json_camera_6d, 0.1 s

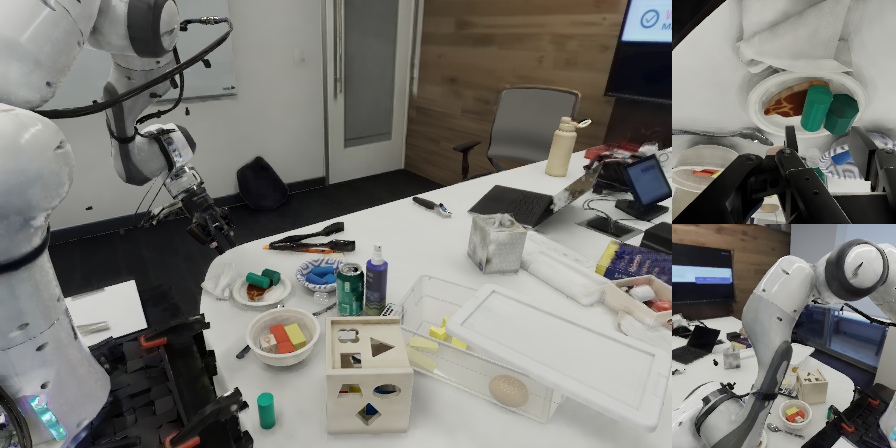R -286 60 1066, 52 85 11, 43 -37 82, 43. Camera 636, -1 -90 -44
{"arm": {"position": [-0.286, 0.060, 1.066], "rotation": [-0.735, 0.381, 0.560, 0.433, -0.371, 0.821], "gripper": 0.043}}

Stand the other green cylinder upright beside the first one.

{"arm": {"position": [-0.273, 0.072, 1.076], "rotation": [-0.684, 0.411, 0.603, 0.471, -0.382, 0.795], "gripper": 0.043}}
